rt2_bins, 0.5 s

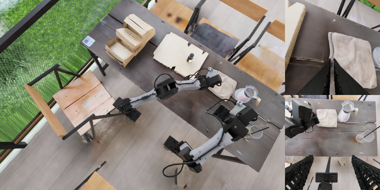R 276 -275 311, 48 0 -88, 0 -100 0, 94. L 552 -125 44, 71 -10 -69, 12 -96 27, 9. Camera -112 0 1217, 21 16 -96, 61 -79 0

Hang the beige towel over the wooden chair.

0 128 128 128 128 128 128 0 127 128 158 116 123 131 255
